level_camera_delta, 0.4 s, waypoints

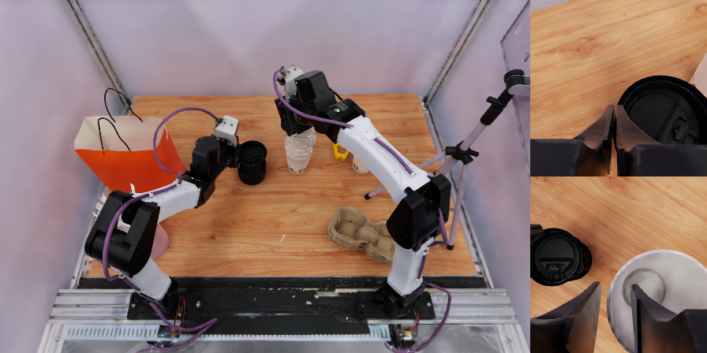R 51 701 600, -43 62 66, 84 0 55, 27. L -97 801 597, 39 27 88, 91 -1 -40, 2. Camera 945, -2 85 52, 100 2 0

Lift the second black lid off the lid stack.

R499484496505500503499 L501485501502500499499
